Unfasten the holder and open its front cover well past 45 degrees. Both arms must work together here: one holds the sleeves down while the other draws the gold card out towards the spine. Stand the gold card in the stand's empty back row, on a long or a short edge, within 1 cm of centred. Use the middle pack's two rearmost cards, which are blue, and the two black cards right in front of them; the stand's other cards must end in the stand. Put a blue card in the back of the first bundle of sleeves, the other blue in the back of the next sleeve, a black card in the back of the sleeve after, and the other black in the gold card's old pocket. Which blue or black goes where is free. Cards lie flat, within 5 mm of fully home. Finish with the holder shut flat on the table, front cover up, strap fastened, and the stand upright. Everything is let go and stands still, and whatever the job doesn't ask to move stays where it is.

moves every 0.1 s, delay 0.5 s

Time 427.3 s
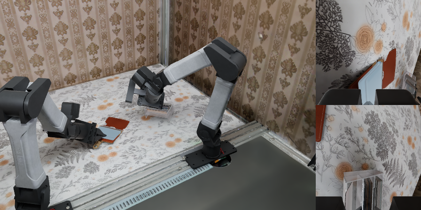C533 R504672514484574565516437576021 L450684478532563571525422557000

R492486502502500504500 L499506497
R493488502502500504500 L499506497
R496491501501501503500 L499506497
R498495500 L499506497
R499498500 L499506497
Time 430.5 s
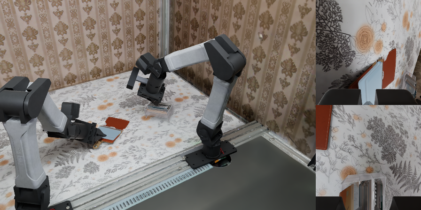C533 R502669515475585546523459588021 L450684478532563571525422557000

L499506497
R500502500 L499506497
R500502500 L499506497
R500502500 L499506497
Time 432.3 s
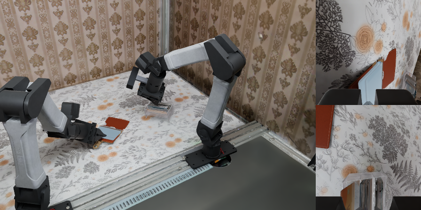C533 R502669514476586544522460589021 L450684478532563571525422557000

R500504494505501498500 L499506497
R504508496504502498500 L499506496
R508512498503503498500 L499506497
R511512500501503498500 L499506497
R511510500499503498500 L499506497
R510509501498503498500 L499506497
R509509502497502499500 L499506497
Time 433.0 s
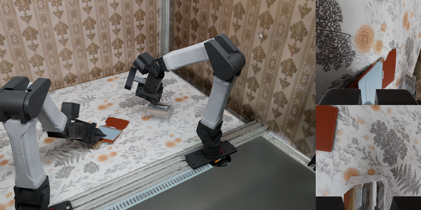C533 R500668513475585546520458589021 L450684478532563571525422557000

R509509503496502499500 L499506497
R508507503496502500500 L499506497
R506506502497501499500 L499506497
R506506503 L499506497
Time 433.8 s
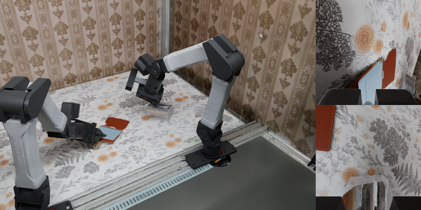C533 R501670514475586545521459589021 L450684478532563571525422557000

R507507503 L499506497
R507507502 L499506497
R507507502499502499495 L499506497
R507507502499502499495 L499506497
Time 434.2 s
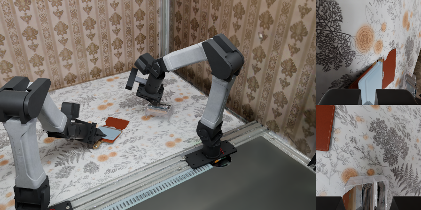C533 R501670515475586545521460589021 L450684478532563571525422557000

R507507501499502499495 L499506497
R506506500499501499495 L499506497
R505507499499501498495 L499506497
R504506498499501498495 L499506497
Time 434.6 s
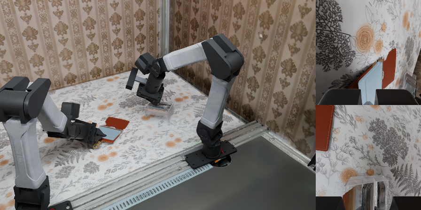C533 R501670515475586544521460589020 L450684478532563571525422557000

R503505497499500499495 L499506497
R503504496 L499506497
R502503496 L499506497
R502503497 L499506497
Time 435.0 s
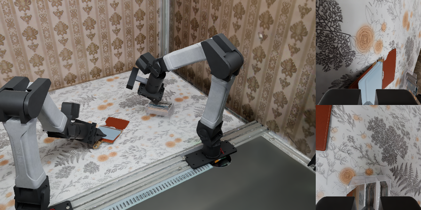C533 R501671516475586544522460589006 L450684478532563571525422557000

R502503497499500499507 L499506497
R502503497 L499506497
R502503497 L499506497
R502503497 L499506497
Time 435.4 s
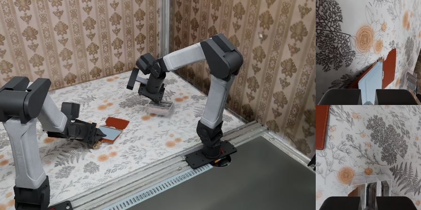C533 R502671517476586545522460589000 L450684478532563571525422557000

R502503497 L499506497
R502503497 L499506497
R502503497 L499506497
R502503497 L499506497
R502503497 L499506497
R502503497 L499506497
R502503497 L499506497
R502503497 L499506497
R502503497 L499506497
R502501498 L499506497
R501498499 L499506497
R501496499 L499506497
R500494500 L499506497
R501492501495500501524 L499506497
R503490502490501502524 L499506497
R503489503486501505516 L499506497
R498490502485500507500 L499506497
R493491504486499509500 L499506497
R490492506487498509500 L499506497
R488493508487498509500 L499506497
R488494509487498509500 L499506497
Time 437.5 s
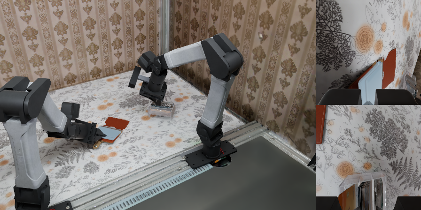C533 R505670516479589540523465591026 L450684478532563571525422557000

R488493508492498508500 L499506497
R488492508497497507500 L499506497
R488494508500497505500 L499506497
R488497508501497505500 L499506497
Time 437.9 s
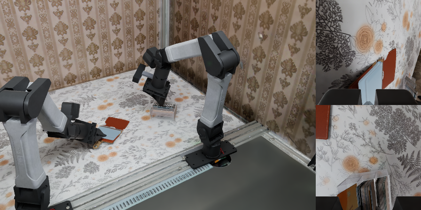C533 R508671516477594523526483595025 L450684478532563571525422557000

R488500508501498504500 L499506497
R488502508501498504500 L499506497
R489502508501498504500 L499506497
R491502507501499503500 L499506497
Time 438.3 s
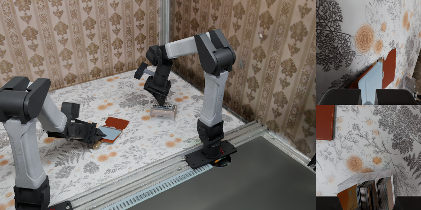C533 R508671516473595514527494596025 L450684478532563571525422557000

R491502503 L499506497
R492502500 L499506497
R491502497 L499506497
R492502496 L499506497
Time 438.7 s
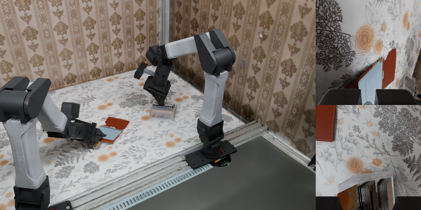C533 R507671516472595514526494596025 L450684478532563571525422557000

R491502494 L499506497
R491502491 L499506497
R490502489 L499506497
R490502487 L499506497
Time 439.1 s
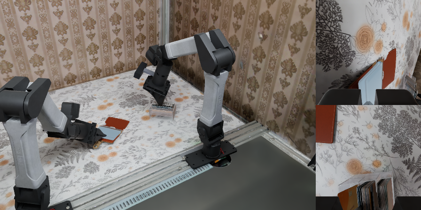C533 R506671516471595514526494596025 L450684478532563571525422557000

R490502488497499502500 L499506497
R492502489497499502500 L499506497
R492502491497499501500 L499506497
R492502491497499501500 L499506497
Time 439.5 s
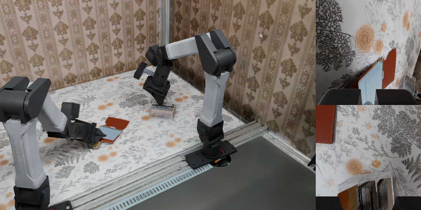C533 R506671516471594516527492596024 L450684478532563571525422557000

R492502491497499501500 L499506497
R493502491497499502500 L499506497
R493502491497499502500 L499506497
R493502491497499502500 L499506497
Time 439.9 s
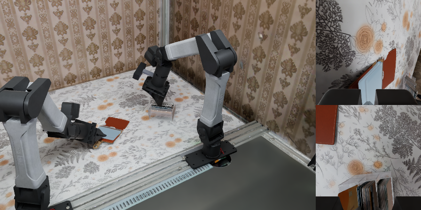C533 R505671515471594517527491596024 L450684478532563571525422557000

R493502491497499502500 L499506497
R493502491497499502500 L499506497
R493502491497499502500 L499506497
R493503491497499502500 L499506497
R493502491497499502500 L499506497
R493502491497499501500 L499506497
R493502491497499501500 L499506497
R497497496498499501500 L499506497
R501491500500500500500 L499506497
R500487500 L499506497
R498482500 L499506497
R495478503 L499506497
R492473507504499503500 L499506497
R489473511506499504500 L499506497
R487475513507499505500 L499506497
R488477513507499505500 L499506497
R489478512506500505500 L499506497
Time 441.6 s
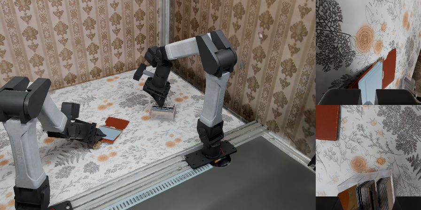C533 R507671513473595514527493596024 L450684478532563571525422557000

R489478513506500505500 L499506497
R488478513507499505500 L499506497
R489481511506499505500 L499506497
R494488506504500503500 L499506497
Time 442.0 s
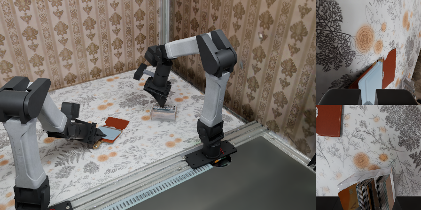C533 R508670512475596512527495596024 L450684478532563571525422557000

R497492503503500502500 L499506497
R498495502 L499506497
R499497502 L499506497
R499499501 L499506497
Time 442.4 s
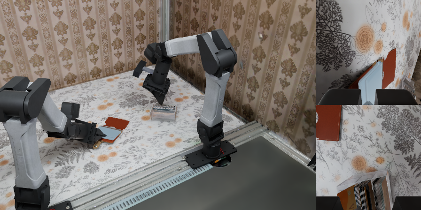C533 R506667514473595514527493596024 L450684478532563571525422557000

L499506497
L499506497
L499506497
L499506497
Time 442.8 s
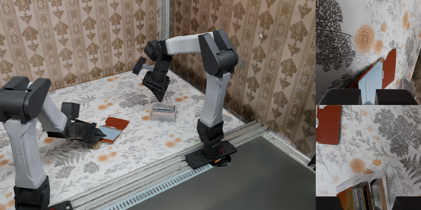C533 R506665515471594516527492596024 L450684478532563571525422557000

L499506497
R502500496507498498507 L499506497
R503500493515496497507 L499506497
R509503486519495494500 L499506497
R516510483519496490500 L499506497
R519513486519497489500 L499506497
R520513488520497488500 L499506497
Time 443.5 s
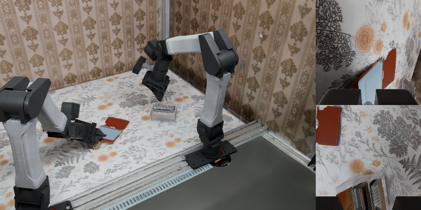C533 R505664515470594518527490596026 L450684478532563571525422557000

R521511489521497488500 L499506497
R521511489522497488500 L499506497
R520513495515499489500 L499506497
R519516500509502489500 L499506497
